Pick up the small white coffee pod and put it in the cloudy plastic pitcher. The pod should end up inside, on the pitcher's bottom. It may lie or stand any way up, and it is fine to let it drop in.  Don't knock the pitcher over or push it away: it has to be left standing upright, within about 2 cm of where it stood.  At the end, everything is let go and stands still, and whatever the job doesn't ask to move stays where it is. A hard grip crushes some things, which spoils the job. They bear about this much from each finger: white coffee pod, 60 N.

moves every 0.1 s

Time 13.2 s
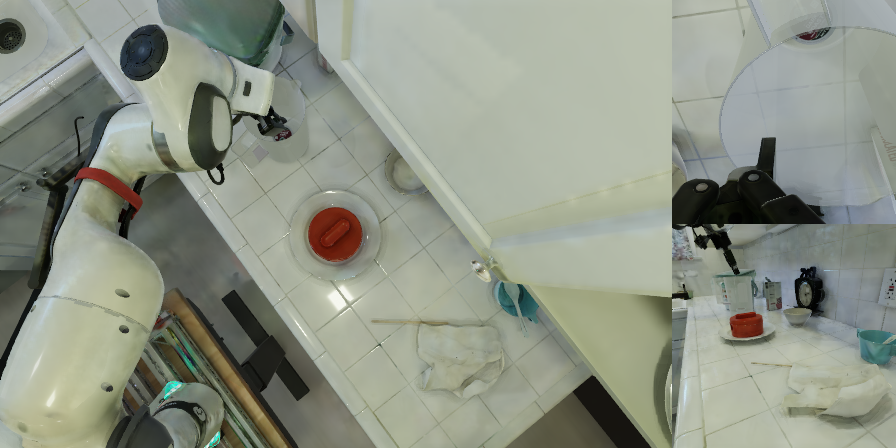C584 R469703327530594517451500587068e428617201

R478467483500500500519
R474464479499500500515
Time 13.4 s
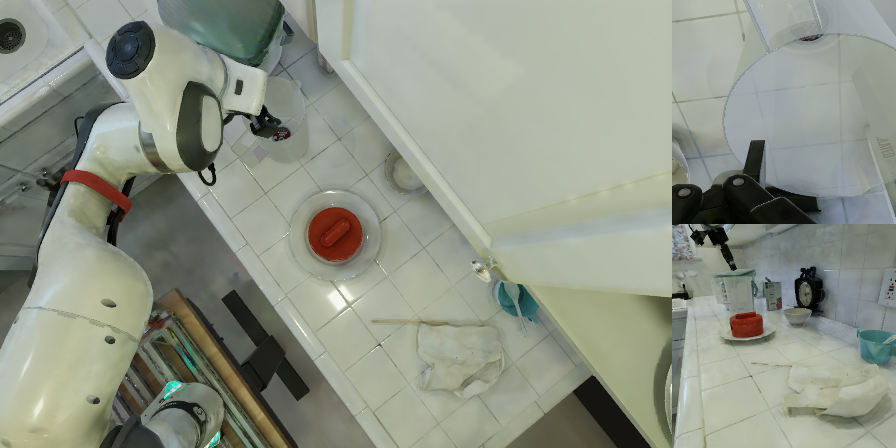C584 R466698325530594517451500587083e426615198

R473464476499500500508
R480473480
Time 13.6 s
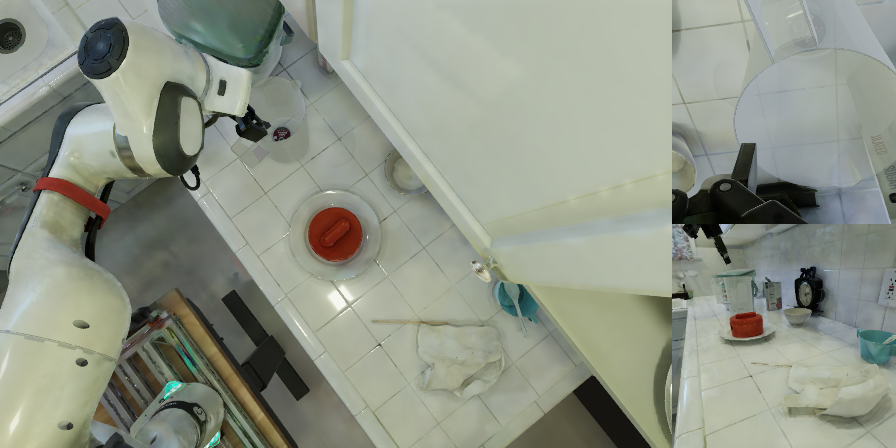C584 R462692323530594517451500587087e423613194

R486482485
R493493491
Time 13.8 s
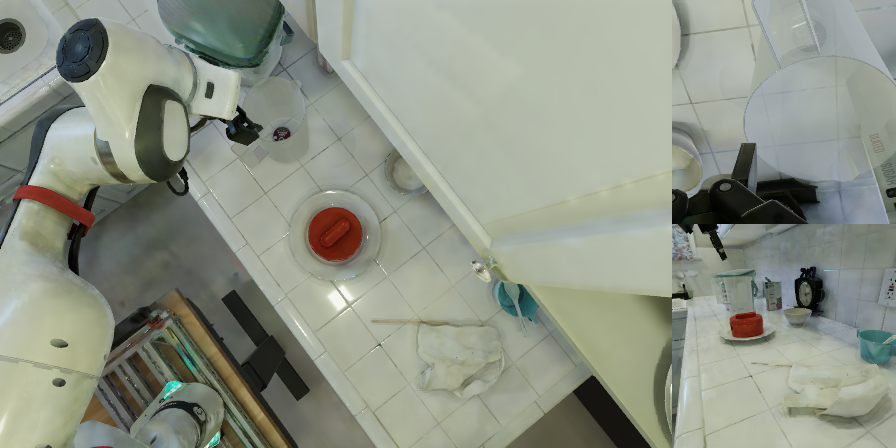C584 R460688320530594517451500587087e421611191

R497500495
R499503498
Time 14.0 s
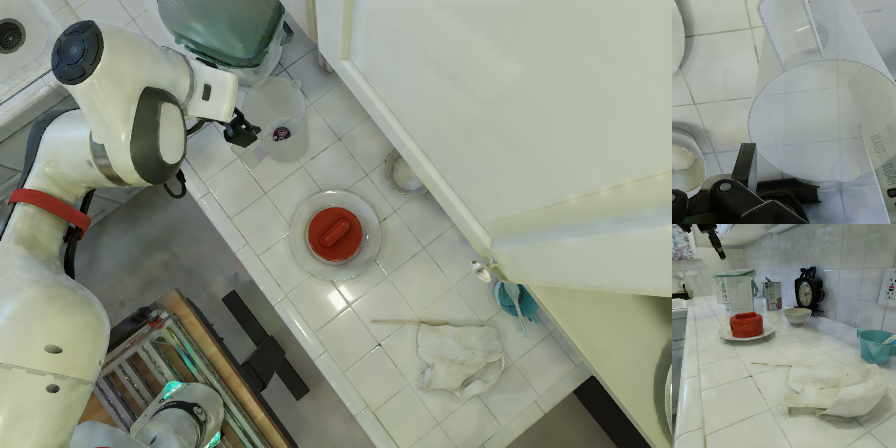C584 R459688319530594517451500587087e421611190

R499503500
hold
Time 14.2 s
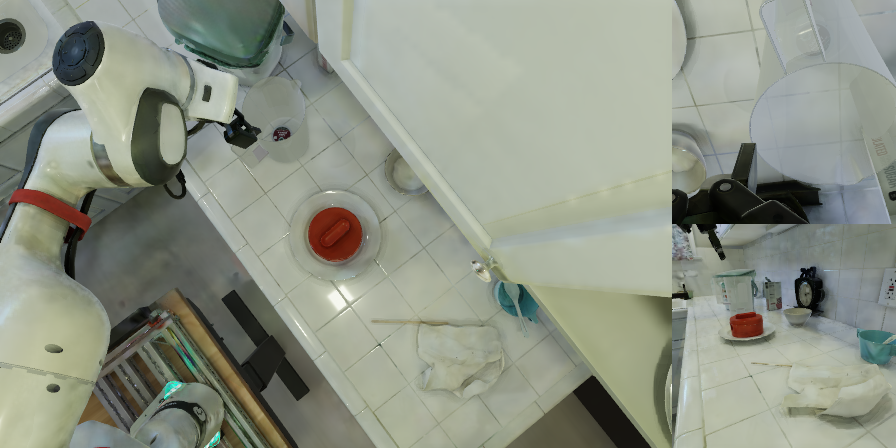C584 R459689319530594517451500587087e421611190

hold
hold
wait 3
